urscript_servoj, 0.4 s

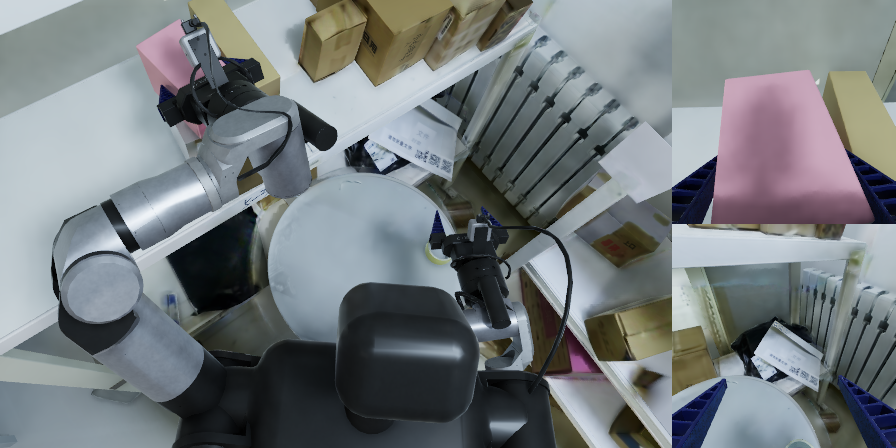R joints 10 -20 6 -136 -9 41 -81, 440 -220 387, 95 14 -27, 15 -99 1, 103. L joints 23 153 59 -102 76 91 -4, 498 311 756, 69 62 -37, 65 -76 -8, 103. Camera 6 57 1416, 35 1 -94, 6 -100 2
servoj([0.1690, -0.3461, 0.0971, -2.3660, -0.1548, 0.7165, -1.4067]) # right
rq_move(0) # right
servoj([0.3956, 2.6699, 1.0377, -1.7851, 1.3206, 1.5849, -0.0627]) # left
rq_move(0) # left

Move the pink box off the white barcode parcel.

servoj([0.3953, 2.6707, 1.0368, -1.7855, 1.3200, 1.5843, -0.0637]) # left
rq_move(98) # left
